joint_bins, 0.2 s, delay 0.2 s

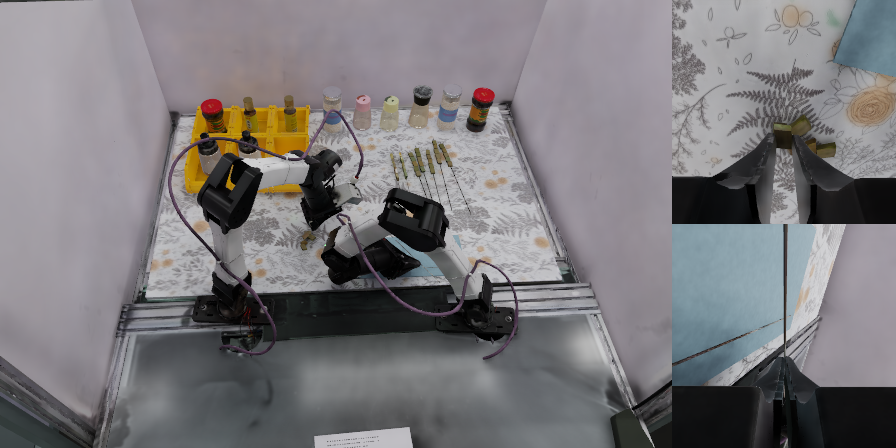R joints 75 125 71 -88 44 61, 139 -154 46, 53 -73 -43, 27 -34 90, 1. L joints -37 98 64 -44 8 34, 252 112 43, 9 -23 -97, -95 -33 -1, 13. Camera -593 17 1155, 61 3 -79, 4 -100 0

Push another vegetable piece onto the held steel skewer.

128 128 128 128 128 128 0 125 166 188 91 131 188 31
